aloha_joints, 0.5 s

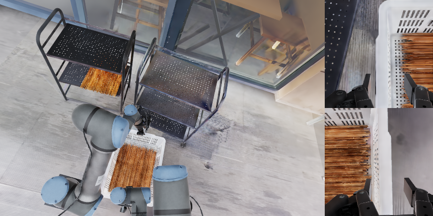R joints 16 -109 -152 -21 92 191, 49 -33 209, 1 -21 -98, -100 -6 0, 48. L joints -97 -130 -115 -20 66 77, 523 -1 209, 3 -40 -91, -100 -7 0, 48. Camera 3 3 1496, 51 -6 -86, 23 -95 20
[-1.696, -2.268, -2.012, -0.345, 1.159, 1.341, 0.55, 0.273, -1.897, -2.647, -0.372, 1.613, 3.333, 0.55]

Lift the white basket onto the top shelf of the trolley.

[-1.688, -2.405, -1.987, -0.235, 1.158, 1.349, 0.54, 0.266, -2.173, -2.627, -0.117, 1.611, 3.325, 0.54]
